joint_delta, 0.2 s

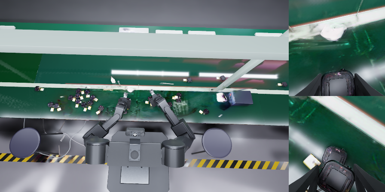R joints -19 25 33 -105 -31 0 71, 424 -108 57, 46 34 -82, 61 -79 2, 50. L joints 13 -23 -44 111 18 32 -60, 412 107 49, 68 -18 -71, -26 -97 0, 46. Camera 30 -42 1261, 33 0 -95, 3 -100 1

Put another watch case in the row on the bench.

R515427563475556476521485 L413423579565535491531488
